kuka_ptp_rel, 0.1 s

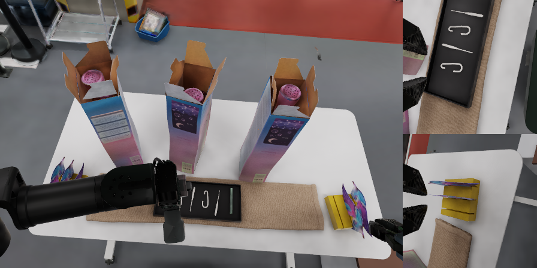R joints 154 -61 -108 -118 91 -1 -2, 326 -540 161, 58 3 -82, -17 98 -8, 15. L joints -73 36 -91 -111 -38 -4 -79, 427 35 125, 28 -4 -96, -12 99 -8, 36. Camera 156 2 937, 50 -5 -86, -1 -100 5

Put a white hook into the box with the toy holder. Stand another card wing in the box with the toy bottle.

R: PTP_REL {A1 -1.50, A2 -1.13, A3 1.72, A4 1.69, A5 -1.25, A6 -0.55, A7 -1.41}
R: GRIP(15.9)
L: PTP_REL {A1 0.25, A2 -1.03, A3 -1.43, A4 0.42, A5 -2.36, A6 0.04, A7 -0.24}
L: GRIP(37.7)
